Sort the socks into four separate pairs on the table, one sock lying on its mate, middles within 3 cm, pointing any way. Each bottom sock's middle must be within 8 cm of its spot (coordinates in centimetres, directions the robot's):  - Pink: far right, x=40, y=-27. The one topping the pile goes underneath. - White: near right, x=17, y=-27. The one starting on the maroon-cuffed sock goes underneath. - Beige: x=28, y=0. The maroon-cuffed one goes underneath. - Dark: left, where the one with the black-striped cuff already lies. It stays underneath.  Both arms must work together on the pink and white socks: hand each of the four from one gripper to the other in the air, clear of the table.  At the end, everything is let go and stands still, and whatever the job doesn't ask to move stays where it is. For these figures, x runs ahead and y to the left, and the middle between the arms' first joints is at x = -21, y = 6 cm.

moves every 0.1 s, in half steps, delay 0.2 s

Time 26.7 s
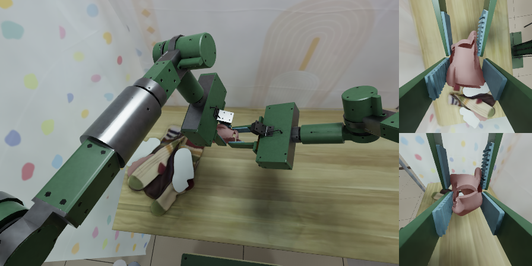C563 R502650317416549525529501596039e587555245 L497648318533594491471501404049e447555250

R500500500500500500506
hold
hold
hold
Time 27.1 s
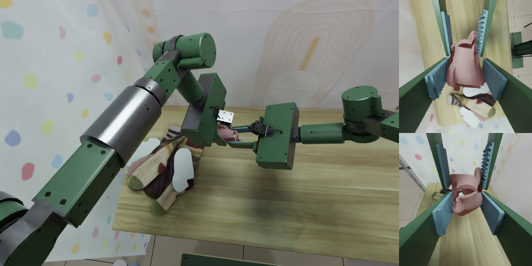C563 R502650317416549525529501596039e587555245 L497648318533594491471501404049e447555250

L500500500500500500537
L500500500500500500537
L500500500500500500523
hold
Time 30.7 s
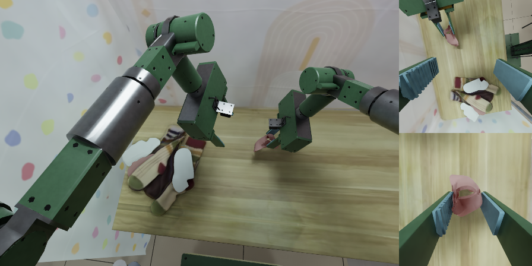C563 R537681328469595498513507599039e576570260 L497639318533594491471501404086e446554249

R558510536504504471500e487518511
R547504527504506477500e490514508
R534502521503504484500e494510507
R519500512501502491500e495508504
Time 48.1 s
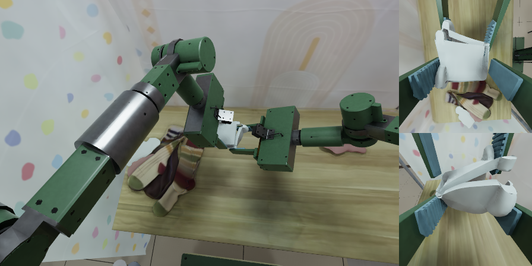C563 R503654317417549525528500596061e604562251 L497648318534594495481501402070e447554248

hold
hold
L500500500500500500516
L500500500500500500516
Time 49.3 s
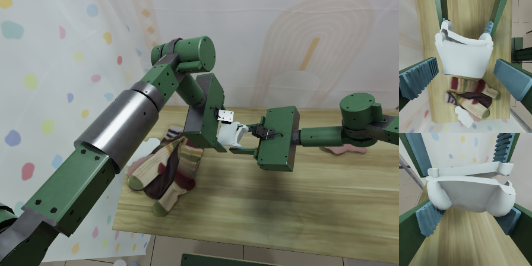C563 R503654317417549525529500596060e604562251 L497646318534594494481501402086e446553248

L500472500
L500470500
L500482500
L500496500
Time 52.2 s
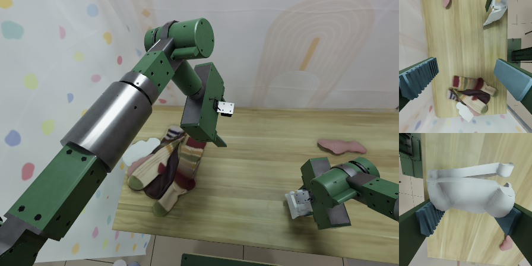C563 R551684278493600500492500600060e570546230 L497639318534594494481501402086e445552247

R697574518503500469500e534532566
R662562503499500475500e530530557
R570528497498500490500e514516527
R512506498
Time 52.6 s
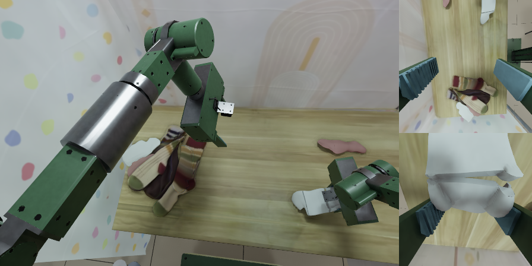C563 R582695280511599501492499600060e573549236 L497639318534594494481501402086e445552247

hold
hold
hold
L496506500500496500500e497498499
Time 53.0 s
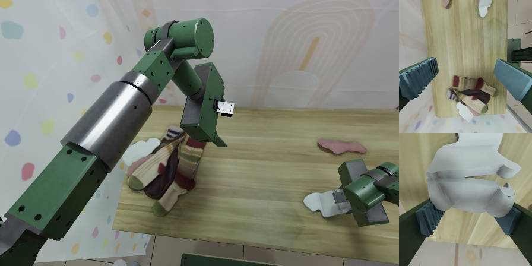C563 R584696280512599501492500600060e574550239 L497639318534594494481501402086e445552246

L485528495496486501500e499498496
L470556490493474505500e502498495
L455580483491464510500e503498492
L437596475488454513500e503498490
L419608462489448515500e504496488
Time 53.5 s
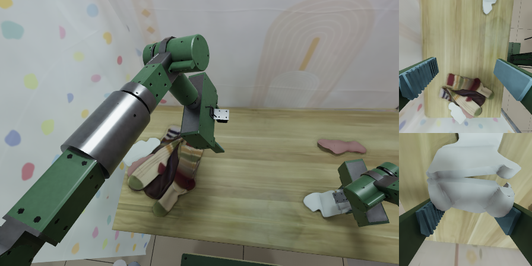C563 R584696280512599501492500600060e574550239 L492650316532595495499496400086e445551245

L404612451489442517500e505494485
L393610438490440519500e504496483
L384604426493440520500e505496485
L382592418495442521500e504496483
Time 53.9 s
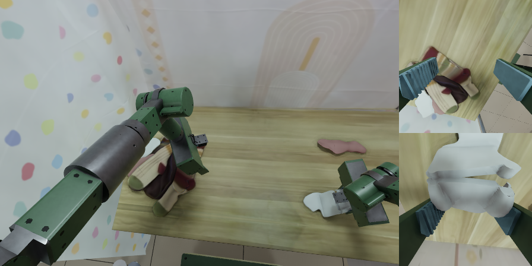C563 R584696280512599501492500600060e574550239 L472674306521598498541490409086e446551243

L383574416495448521500e503496486
L392558419496454518500e502496489
L410544427499462515500e503498490
L434528444500472513500e503498490
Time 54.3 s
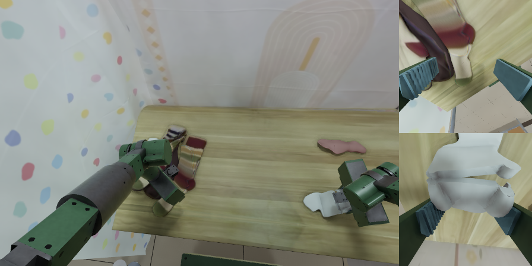C563 R584696280512599501492500600060e574550239 L448690288506600500574495433086e447550240

L460514468501484508500e502498495
L485506489e502500499
hold
hold
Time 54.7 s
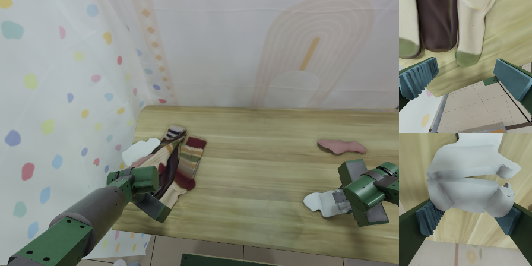C563 R584696280512599501492500600060e574550239 L439694280500600501583500444086e447550239

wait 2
R513504501 L501504497500500500495
R524506502 L501510497500498500495
R529506502 L502514499500498500493
R527508503 L503514497500500500493
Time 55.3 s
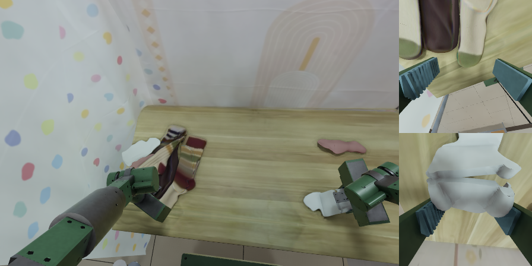C563 R586696281512599502491499600060e575551239 L439695281500600502583501444082e447550239

R529508502 L503514497500500500493
R529506502e531504510 L503514497500498500493
R529506502e533504509 L501514497
R526508501 L501514497
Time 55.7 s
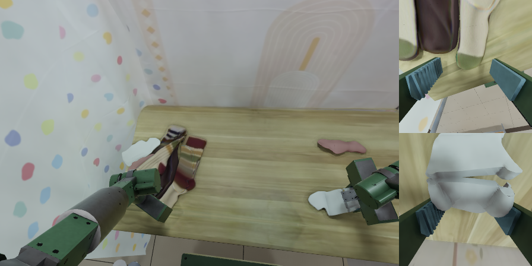C563 R592698281512599502491499600060e579551241 L439698281500600502583501445071e448551241

R517506500 L501508497
R518508502499500496500 L501510497
R524512502500500494500 L502516499
R528514500501500491500 L499518498
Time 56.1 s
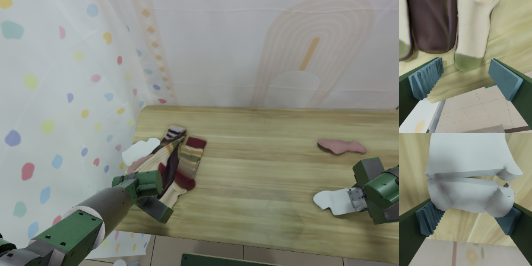C563 R596699281512599501492500600060e582553243 L439700280500600502584501445070e448552244

R526514501500500489500 L499516498
R524514502500500489500 L500516500
R524514502501500491500 L500518500
R526514501501500491500 L500518500
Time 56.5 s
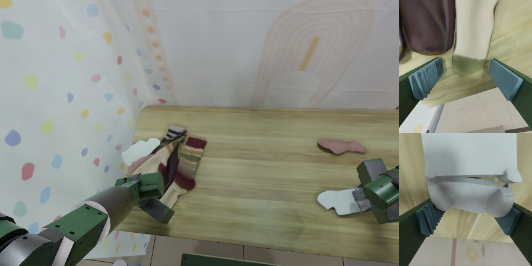C563 R602702282519598502492500600060e578555246 L439703280499600502584501445070e449554247

R526514501501500491500 L502516499
R515508501 L501510497
R504504500499500498522 L499504498497500499495
R500502500500500500522 L500500500499500498495
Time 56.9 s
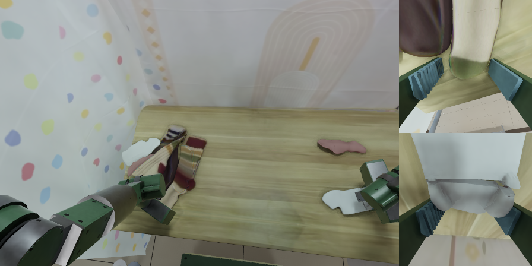C563 R606704283524597503492499600060e573558248 L439707280499600502584501445070e448556250

R500500500500500500510e511498500 L500500500500500500493
Re511498500 L500500500500500500493
L500500500500500500493
L500500500500500500493
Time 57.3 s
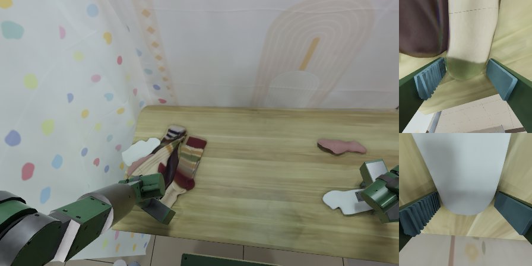C563 R606705283525597503491499600082e573558248 L439707280500600501584501445060e448556250

L500500500500500500493
L500500500500500500493
L500500500500500500495
L500500500500500500506
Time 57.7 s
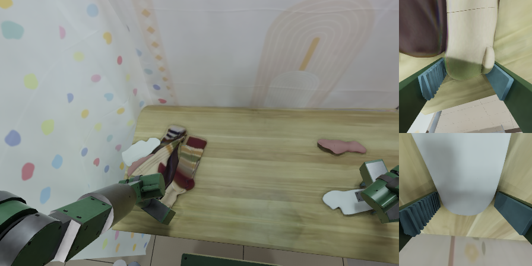C563 R606705283525597503491499600082e574558248 L439707280500600501584501445057e448556250

R500488500500500504495 L507494495
R499476498498500507495 L512486493
R500472500499500509493 L516484492
R498472501500500511493 L515484490
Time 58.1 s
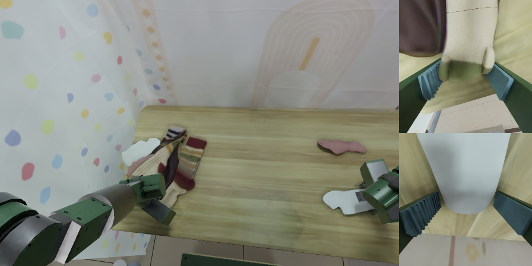C563 R607702282522597502491500600078e578556247 L440706279500600501584500445057e449555249

R498470501500502511495 L515484490
R499470503499502509500 L514482491
R501470502501500508500 L514482491
R500472500502500510500 L516484492
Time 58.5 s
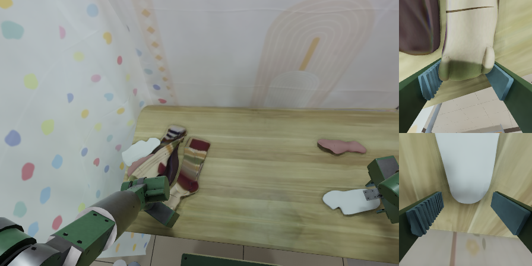C563 R606696282516599501491500600071e589551241 L443702277500600501584500445057e451554243

R498484501500500506500 L509492495
R498496501 L502498499e494496500
R500500500
hold
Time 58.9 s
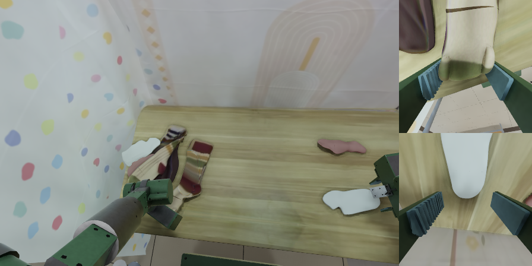C563 R606693282511599502491499600071e596549237 L445700276500600501584500445057e452553239

hold
hold
L507500506500504500500e503502501
L520502525499516498500e504508511
L540506549500532496500e506516528
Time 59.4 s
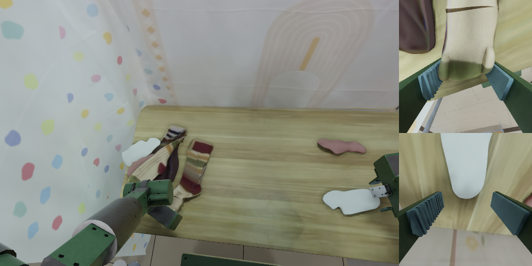C563 R606693282511599502491499600071e596549237 L446700276500600501583500445057e452553240

L558510568500546494500e508524540
L570510583501556491500e509532548
L576510589501562491500e509538552
L579512592503564490500e510542554
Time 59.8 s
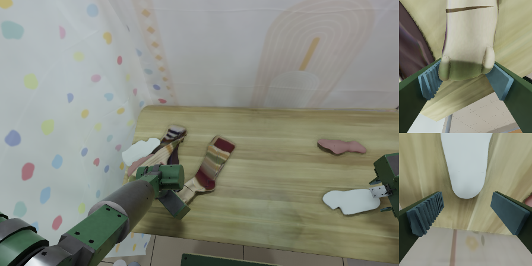C563 R606693282511599502491499600071e596549237 L458701290506600501561497421057e453557247

L578512588503566492500e512546553
L573510581503564492500e510546550
L567510571506558493500e508544544
L554508559506548493500e507538536
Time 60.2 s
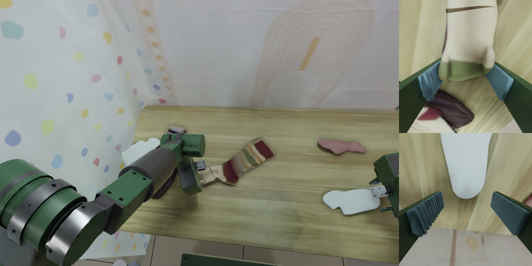C563 R606693282511599502491499600071e596549237 L474703309512599499516498401057e455566257

L541506540503536497500e505530526
L524504523502520499500e504520516
L507504508500508500500e502508506
hold
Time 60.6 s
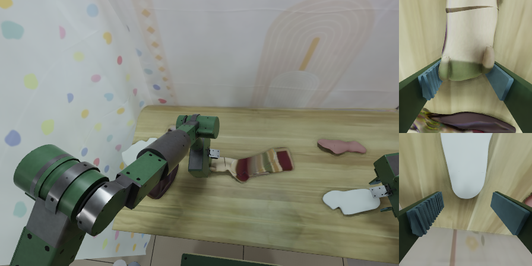C563 R606693282511599502491499600071e596549237 L483703319514599500489501401057e456572262

hold
hold
hold
L500500500500500500520
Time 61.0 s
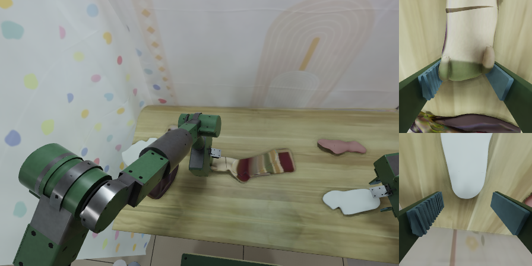C563 R606693282511599502491499600071e596549237 L483704318514599499488501401057e457572263

L500500500500500500520
L500500500500500500509
hold
hold
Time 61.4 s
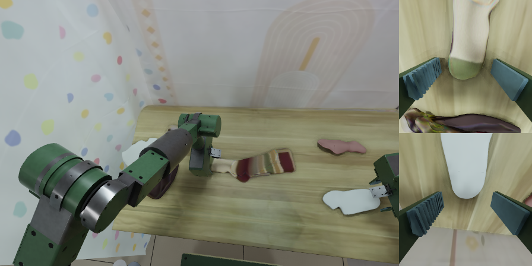C563 R606693282511599502491499600071e596549237 L483704318514599499488501401077e457572263

hold
L500488500500500500508
L500476500500500500508
L500472500
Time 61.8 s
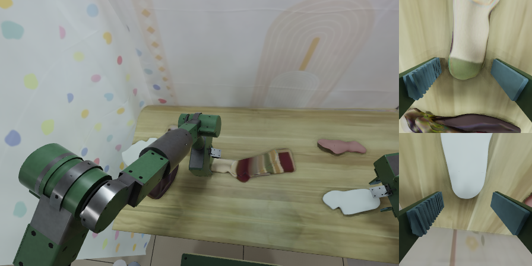C563 R606693282511599502491499600071e596549237 L483704318514599498488500401082e457572262

L501470502e509490479
L500470500e512490476
L500472500
L500472500
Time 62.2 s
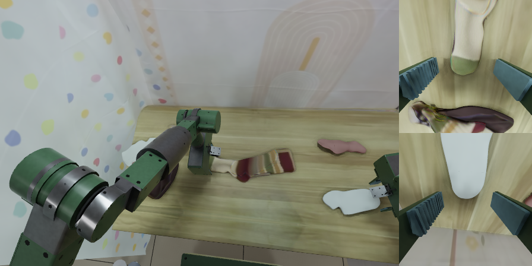C563 R606693282511599502491499600071e596549237 L483698318514599498488500401085e457570260

L500470500
L501482502
L501494502
hold
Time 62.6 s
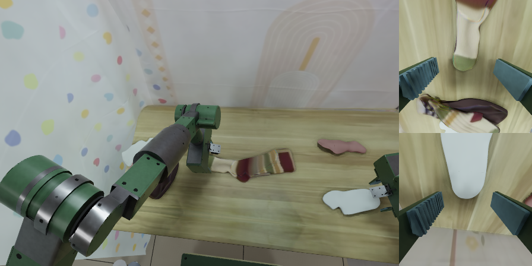C563 R606693282511599502491499600071e596549237 L483692318514599499487501401085e457568257

hold
L478500500500492500500e494494500
L423502501500472504500e482484498
L357500496498448511500e469472497
L308494485497430514500e455462494
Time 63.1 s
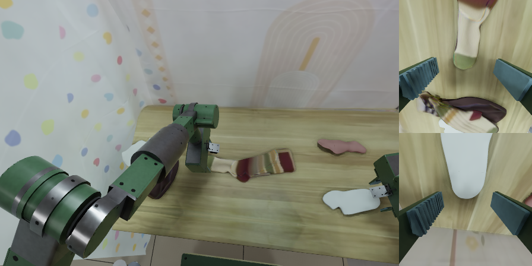C563 R606693282511599502491499600071e596549237 L477693318513599499496500400085e455565256

L287490463498420511500e447456490
L292488442497416510500e444456487
L321488427497420508500e448460486
L364490429498436505500e456468486
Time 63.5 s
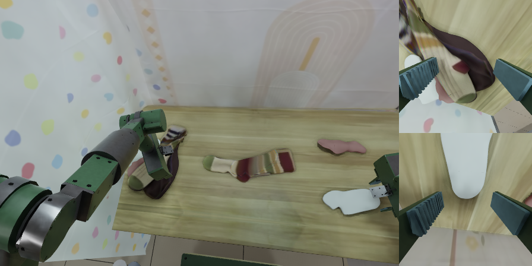C563 R606693282511599502491499600071e596549237 L434692310503600501551499414085e446558255

L422494452499462503500e473480491
L471496481501486502500e490492495
L494498496
hold
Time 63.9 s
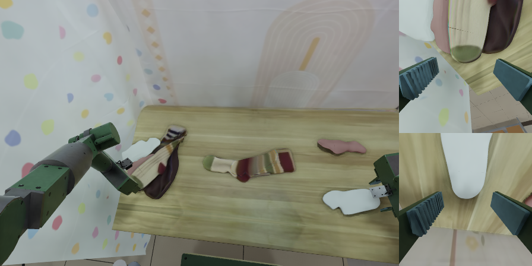C563 R606693282511599502491499600071e596549237 L415690300500600500575501434085e440554253

hold
hold
L500512500500500500495
L501524497500500500495
L500528496
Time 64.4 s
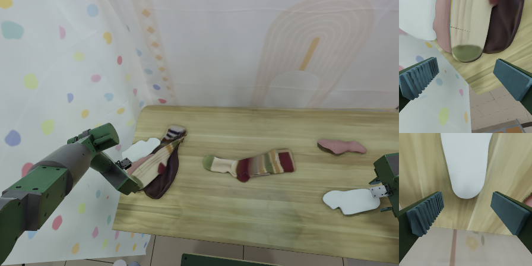C563 R606693282511599502491499600071e596549237 L414690301499600502575502434083e440554254

L500530496500502500500
L499530498
L499526496
L499524498
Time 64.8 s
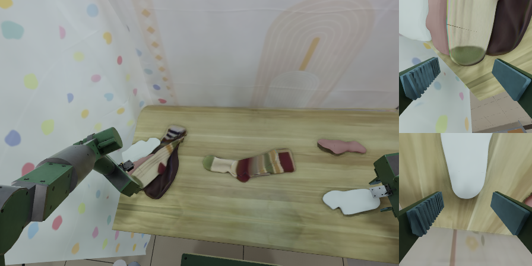C563 R606693282511599502491499600071e596549237 L415697300499600502574502433081e439556257

L499528498
L499530498
L500526500
L507520508
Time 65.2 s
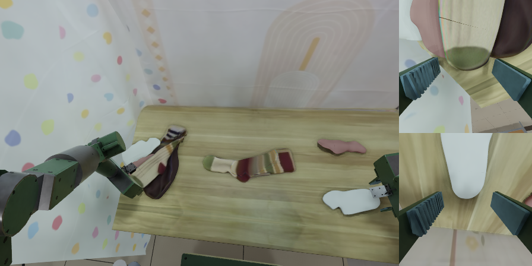C563 R606693282511599502491499600071e596549237 L414702300499600502574502433081e438558261

L514514514
L510508509
L503502503500502500495
L502500499499502498495
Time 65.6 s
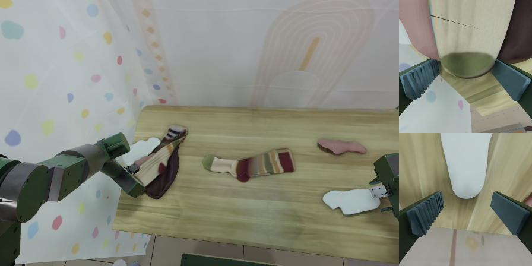C563 R606693282511599502491499600071e596549237 L416705302499600502574501433081e438561264

L502500499500500500493
L500500500500500500493
L500500500500500500493
L500500500500500500493
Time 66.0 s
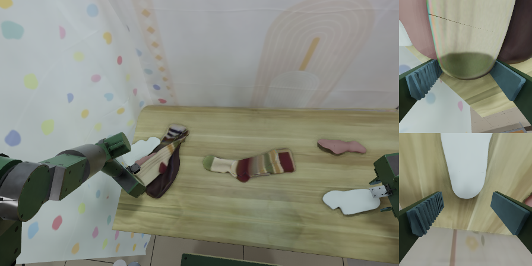C563 R606693282511599502491499600071e596549237 L416705302500600501574501433072e438561264

L500500500500500500493
L500500500500500500493
L500500500500500500493
L500500500500500500495
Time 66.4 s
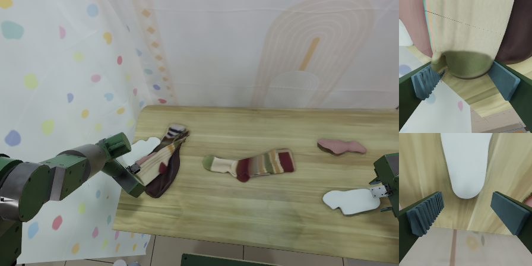C563 R606693282511599502491499600071e596549237 L416705302500600501574501433066e438561264

L500500500500500500506
L500488500
L500476500
L500472500
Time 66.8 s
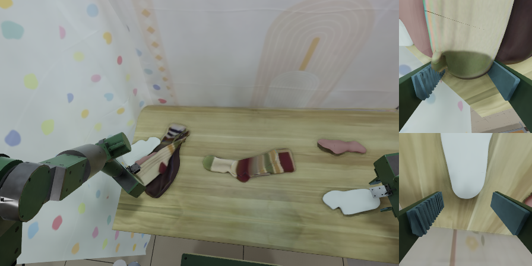C563 R606693282511599502491499600071e596549237 L416705301500600501574500433066e438560263

L500472500
L501470502
L501470502
L500470500
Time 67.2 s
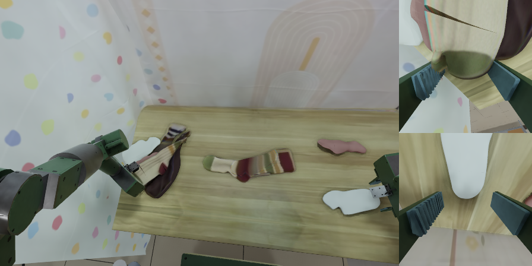C563 R606693282511599502491499600071e596549237 L417699301500600501574500433066e439558260

L500476500
L501490502
L500498500
hold
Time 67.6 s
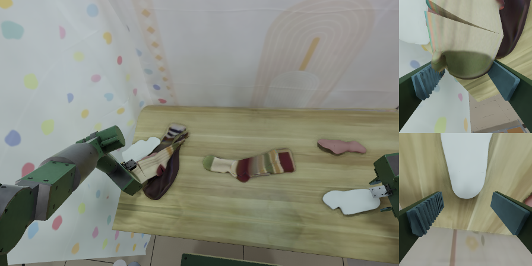C563 R606693282511599502491499600071e596549237 L417695301500600501574500433066e440556256

hold
L512482515501504497500e499494492
L544434550507512489500e493478471
L579372584514522480500e487460443
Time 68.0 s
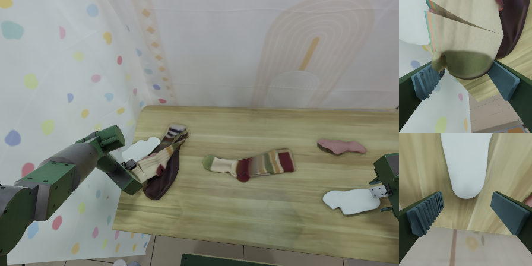C563 R606693282511599502491499600071e596549237 L418693302501600501573500432066e439554254

L595320593519530476500e484450425
L591298572519534478500e482452417
L575314545518532485500e484460425
L546376519512520491500e489476449
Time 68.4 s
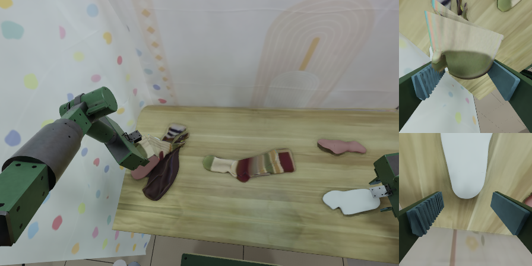C563 R606693282511599502491499600071e596549237 L435660319517598510558498418066e437547243

L517450504505508496500e496490478
L502492499
hold
hold
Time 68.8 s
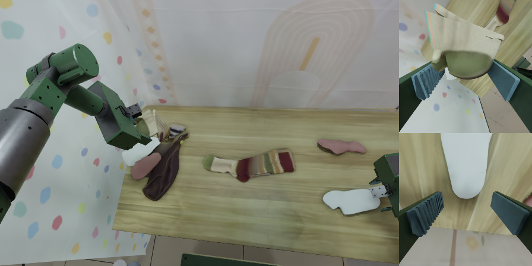C563 R606693282511599502491499600071e596549237 L441644322522597514550501413066e435543235

hold
hold
L522504507501504502500e507504506
L578516526503518503500e524518523
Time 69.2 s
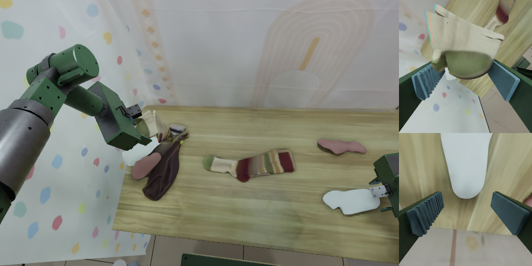C563 R606693282511599502491499600071e596549237 L441644322522597514550501413066e437544236

L656534544505532502500e543536546
L731552539506544498500e559554561
L786562516505550490500e568568568
L813558485503548480500e570578566
